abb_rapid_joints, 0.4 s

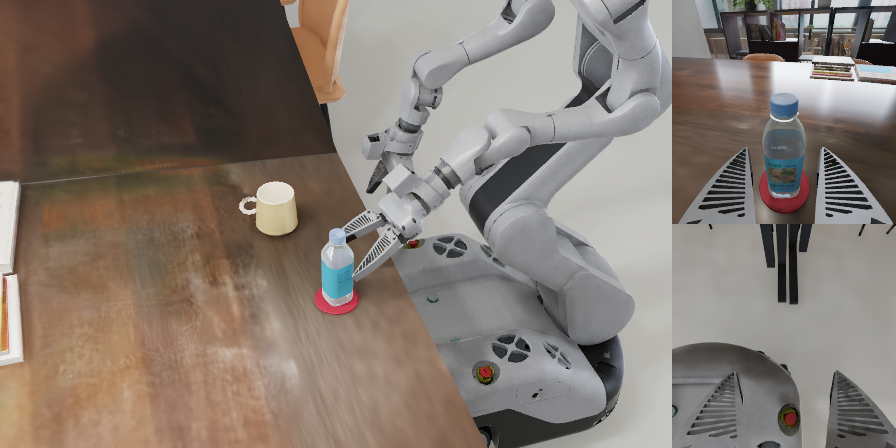R joints -81 1 0 -102 -1 -54 0, 255 -232 -217, 29 -1 -96, -1 -100 1, 119. L joints 83 -4 0 -129 -2 33 12, 508 284 98, 86 19 -47, 22 -98 0, 90. Base. Camera 963 1703 1408, -23 -74 -63, -96 29 0
T_ROB_R: MoveAbsJ [-81.1,0.7,0.3,-101.9,-0.5,-54.1,-0.4], vmax, fine, tool0;
T_ROB_R: g_MoveTo 119.1;
T_ROB_L: MoveAbsJ [82.9,-4.0,-0.3,-128.9,-2.4,33.1,11.7], vmax, fine, tool0;
T_ROB_L: g_MoveTo 89.6;
Set_base [0.0,0.0,0.0];

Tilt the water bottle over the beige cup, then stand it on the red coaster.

T_ROB_L: MoveAbsJ [86.4,-4.2,0.5,-133.4,-2.1,34.2,12.1], vmax, fine, tool0;
T_ROB_L: g_MoveTo 90.8;
Set_base [-0.1,0.0,0.0];
